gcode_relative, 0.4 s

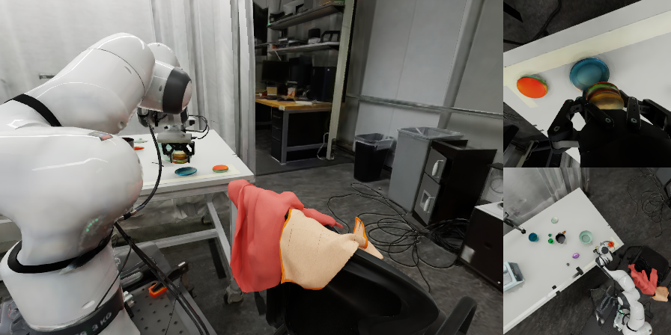R 683 -457 52, 19 -9 -98, 57 82 3, 74. Camera -387 -27 456, 73 -58 -36, -62 -78 0

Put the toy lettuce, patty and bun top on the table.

G91 G1 X37.7 Y58.9 Z-17.1 A0.1 B0.1 C0.0 S34.6
